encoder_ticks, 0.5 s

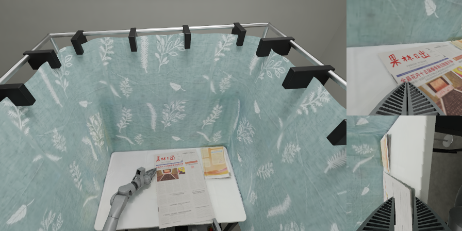R joints -156 0 1 -138 87 -5 17, 240 -199 38, 93 10 -36, -36 -4 -93, 35. L joints 66 39 10 -99 -41 37 -20, 635 171 17, 69 -53 -50, -50 -84 21, 0. Camera -44 45 1291, 70 -3 -71, -6 -100 -2
278,2052,2061,478,3037,1986,2238,35,2794,2495,2164,926,1583,2467,1819,0

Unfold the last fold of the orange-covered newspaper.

283,2052,2062,481,3027,1988,2238,35,2804,2496,2162,918,1580,2471,1823,0
